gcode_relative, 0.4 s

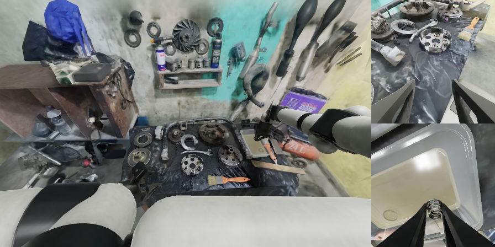R 570 -333 21, 0 0 -100, 96 -28 0, 23. L 308 187 74, 51 -72 -47, -81 -58 0, 56. Base. Camera 64 63 634, 71 1 -70, 1 -100 0

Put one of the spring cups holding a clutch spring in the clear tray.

T1 G91 G1 X0.5 Y0.4 Z-0.2 A0.0 B0.0 C0.0 S17.3
T2 G91 G1 X0.0 Y0.0 Z0.0 A0.0 B0.0 C0.0 S55.4
